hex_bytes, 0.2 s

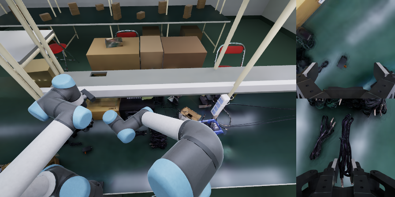R -119 856 412, 30 95 9, 29 0 -96, 18. L -355 650 418, 0 100 1, 78 1 -63, 85. Camera 967, 0 75 66, 100 0 0

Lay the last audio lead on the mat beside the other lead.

7C17A582D81F8037ABFF0800800800800800800004
